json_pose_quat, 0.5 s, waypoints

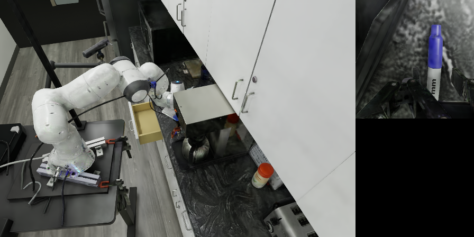R 534 334 30, 5 -22 -97, -64 75 -20, 49. Camera 438 -577 1162, 5 66 -75, 100 -8 0
{"arm": {"position": [0.534, 0.334, 0.030], "rotation": [0.015, 0.339, -0.934, 0.112], "gripper": 0.049}}

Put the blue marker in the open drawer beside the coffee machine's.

{"arm": {"position": [0.538, 0.333, 0.006], "rotation": [0.012, 0.350, -0.929, 0.115]}}
